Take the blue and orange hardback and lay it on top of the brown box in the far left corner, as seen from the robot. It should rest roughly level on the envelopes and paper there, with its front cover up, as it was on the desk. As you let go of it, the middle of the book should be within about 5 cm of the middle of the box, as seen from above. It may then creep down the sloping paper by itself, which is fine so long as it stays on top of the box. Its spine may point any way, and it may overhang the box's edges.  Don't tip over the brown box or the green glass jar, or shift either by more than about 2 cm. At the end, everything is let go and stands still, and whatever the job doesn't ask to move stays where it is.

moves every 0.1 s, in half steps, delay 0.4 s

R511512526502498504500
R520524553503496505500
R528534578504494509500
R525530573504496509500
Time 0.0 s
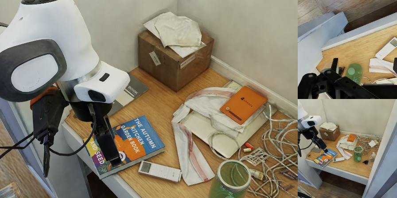C548 R483649345524596483471523593088e374570282

R527530581505498511500
R530530588505498511500
R532534596506498513500
R528528582505498511500
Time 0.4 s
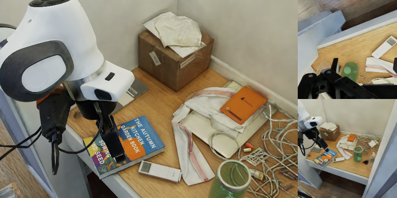C548 R485653351523596485467522592088e379567285

R530532583505498511500
R532534587505498511500
R533538593505498511500
R528532578504500509500
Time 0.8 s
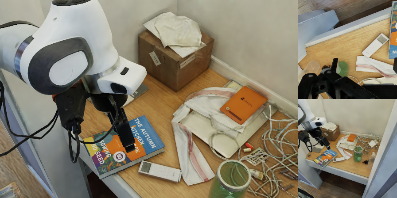C548 R489658361519597488464518591088e390561292

R530536579505500511500
R534540581505500511500
R537544589505498511500
R533536575504500509500
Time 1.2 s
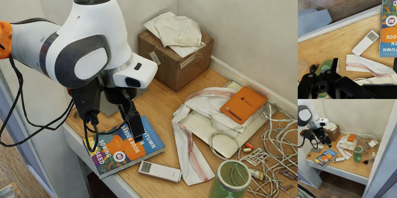C548 R492663372516598491461515591088e401557299

R535542574504500507500
R538544577504500507500
R541550582504498507500
R537540569
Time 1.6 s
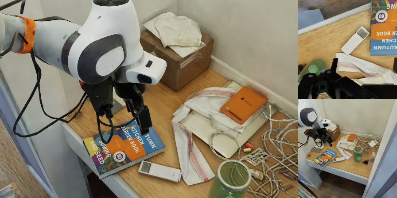C548 R495669382511599493458511590088e413556305

R537546569503498505500
R538550573
R541556578504498504500
R535546565
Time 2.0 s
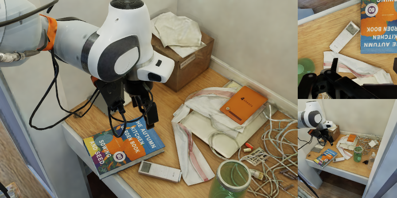C548 R499676391507600495457507590088e425557312

R533552566503500505500
R534556568502500504500
R535560574504498503500
R530552565
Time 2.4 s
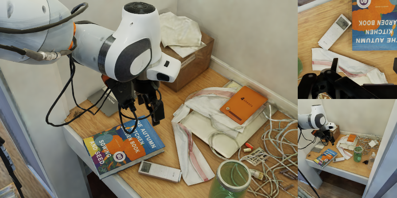C548 R502684400505600497455505589088e435561319

R528550560502500504500
R524544553
R524538548
R521532543502500499500
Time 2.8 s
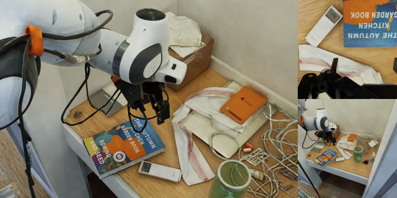C548 R505692407502600499453502588088e445565324

R520526537
R520520530
R520516526
R519514524
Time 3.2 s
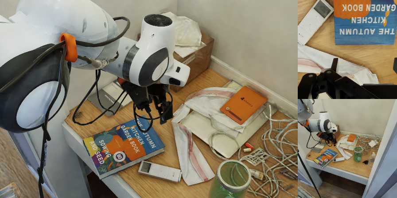C548 R507699413500600499453501588088e452570329

R518514522
R518514522499500498500
R516512519
R516506514
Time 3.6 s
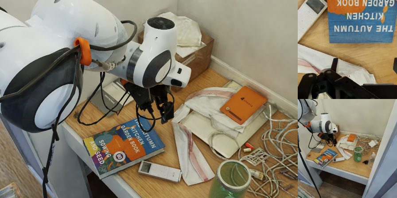C548 R508702416499600500452500588088e455572331

R514502511
R513500509
R513498507
R513498507
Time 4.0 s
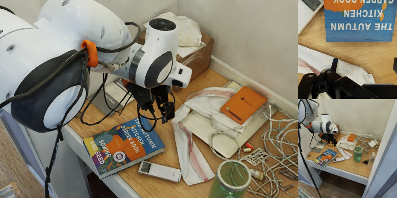C548 R508704417498600500452499588088e456574332

R510498506
R506500504
hold
hold
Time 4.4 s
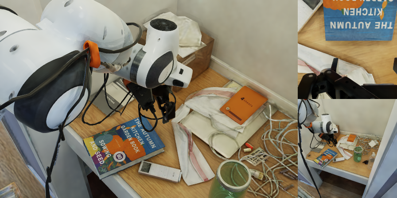C548 R509704418499600500452499588088e457575333

hold
hold
hold
hold
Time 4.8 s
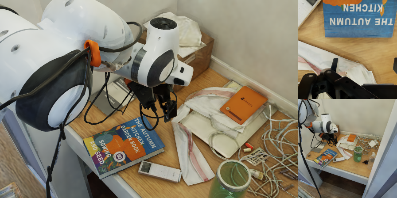C548 R510704419500600500452500588088e457575333

R500528500500502500489
R503558501500502500488
R502562504502500499491
R505578511504500500490
R509586513504500500489
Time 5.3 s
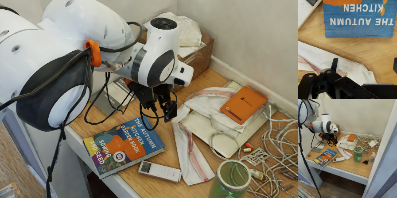C548 R510704418500600499453500588086e458576334

R509568513504500498491
R509564513
R507556514
R499552512
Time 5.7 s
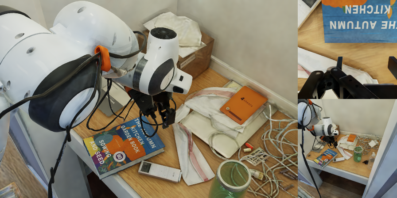C548 R510715417499600498453501588066e460580337

R495548507
R492538506
R487522502
R483510497
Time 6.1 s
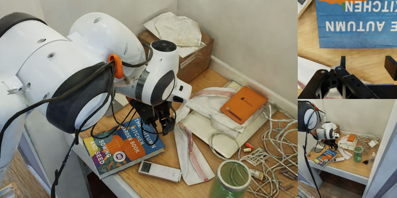C548 R511724418499600498453502588066e464584340

R481502494
R479498490
R476496487
R475494486
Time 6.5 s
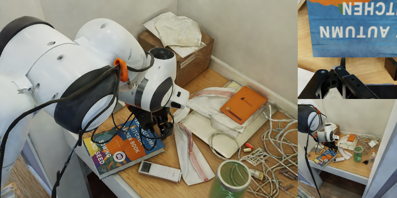C548 R509729418499600498453502588066e465587342

R471492481
R472492480
R473490482
R478490482
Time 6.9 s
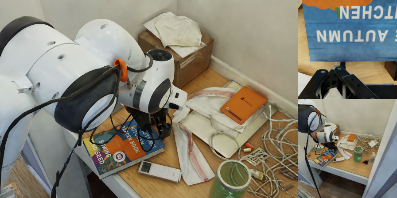C548 R508730418500600499453501588066e465587342

R479490484
R481492485
R481492485
R481492485
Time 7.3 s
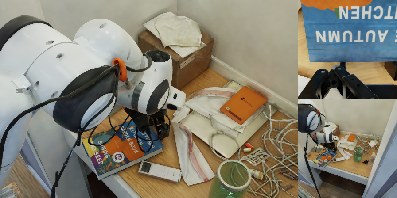C548 R507730418500600499453501588066e464586342

R485494487
R491496491
R496498496
hold
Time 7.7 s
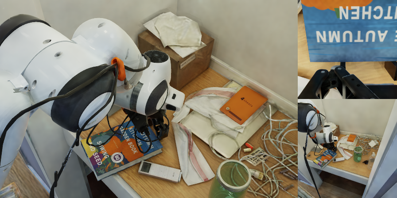C548 R506729417500600500453500588066e464585341

R504502503
R504502503
R504502504
R504502504
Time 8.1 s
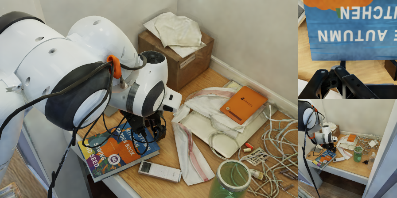C548 R504728415501600500453501588066e462584340

R504502504
R503502505
R503502505
R503502505
R504456504
R504412504502500504500
R488386481512496512505
R471376454521492521505
R454402420527488527509
R444434396529488528505
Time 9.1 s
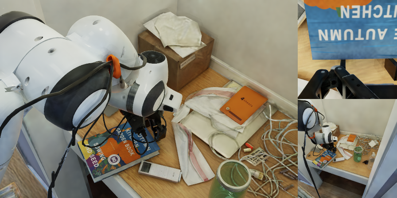C548 R505726416500600500454500589066e461581338

R452464412521490519500
R450474418524490517505
R447476424529490519505
R457478441525490514500
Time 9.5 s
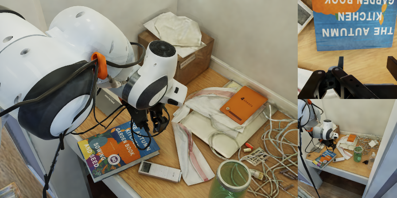C548 R501710412487598514453482586076e458573328

R461478430527492513500
R455478427529494517500
R461480439522494513500
R459480431525496514506
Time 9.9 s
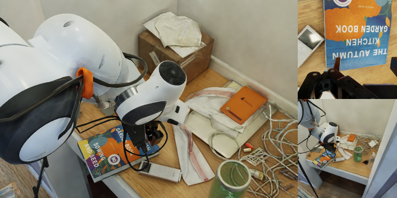C548 R493708401474593526453464581081e456568317

R453480427530498516506
R460482442524498513505
R460486433529502513500
R454486429532504515500
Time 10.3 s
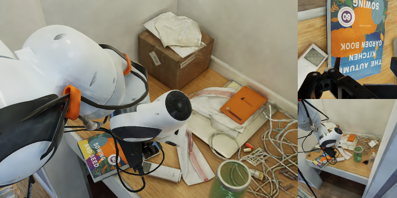C548 R488706393466586539457449575082e454566309

R462488445525502510500
R461492439528506511500
R455492437531508513500
R450494431537512515500
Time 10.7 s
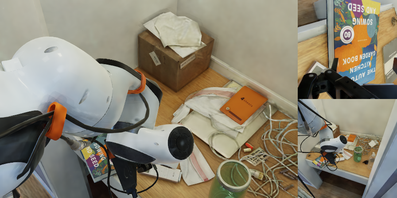C548 R482705385459574553464434566087e452564304

R451500424542516517500
R457510432544520516500
R462520445547522514500
R471534465549526514500
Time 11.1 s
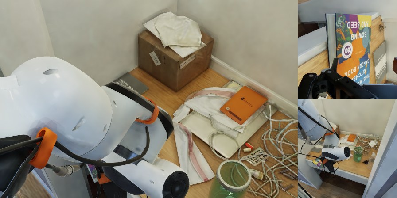C548 R475705376456562565473422556087e452564298

R479544479551528513500
R489552496548530512500
R499554507545530509500
R510552515538528505500
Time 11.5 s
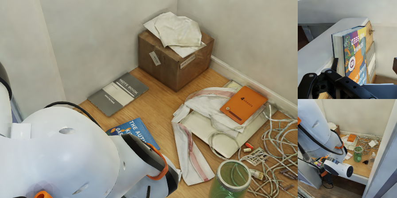C548 R469708364460546579484411543087e458569287

R518548518532524502500
R520542517524518499500
R521534514520516499500
R520526513516512496500
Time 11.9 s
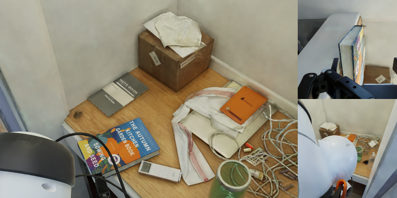C548 R465716361470527591495404526087e470584271

R519522511514512497500
R518518509513510498500
R515518508513510498500
R514514506512510496500
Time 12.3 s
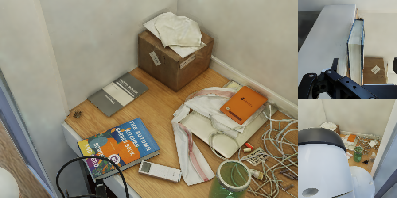C548 R466722363477517596498402517087e476597262

R514508506512508496500
R514500506509506496500
R516496505509506496500
R513492505506504495500
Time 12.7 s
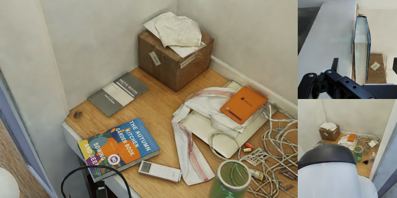C548 R466725363480514597500401514087e478603259

R513492503506504495500
R511492504505502497500
R509492504
R504492504
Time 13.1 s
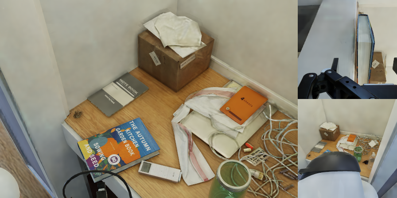C548 R466726363482513598500401513087e479607257

R500494504
R496496502
hold
hold
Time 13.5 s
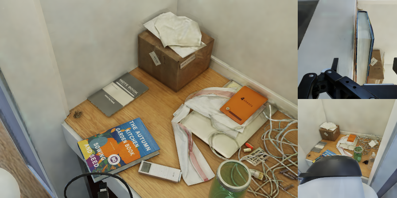C548 R468726364484511598499401511087e478607256

hold
hold
hold
R491502518
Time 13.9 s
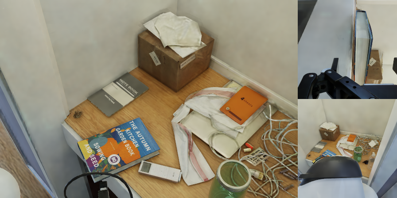C548 R468725364483510598498401510087e478608256

R482502536
R478504549
R473508554
R472512547
R477514534
R480514528495500498500
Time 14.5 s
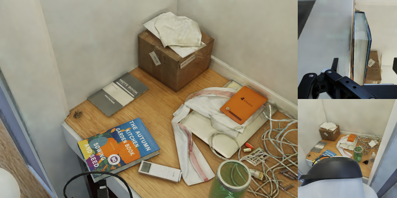C548 R467724367483508598499400508087e479609256

R483514524492500497500
R483514524492500497500
R480514523492500497500
R478514524493498499500
